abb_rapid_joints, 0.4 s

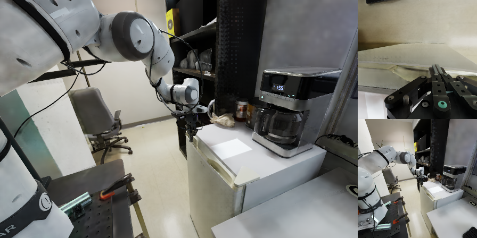R joints 32 63 2 -75 -8 126 41, 569 351 -9, -13 -18 -98, 4 98 -19, 0. Camera 246 -297 463, 33 85 -42, 92 -40 -7
MoveAbsJ [31.6,63.3,2.1,-75.4,-8.0,125.8,40.9], vmax, fine, tool0;
g_MoveTo 0.3;

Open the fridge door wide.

MoveAbsJ [33.2,61.1,1.9,-82.9,-7.9,131.6,43.5], vmax, fine, tool0;
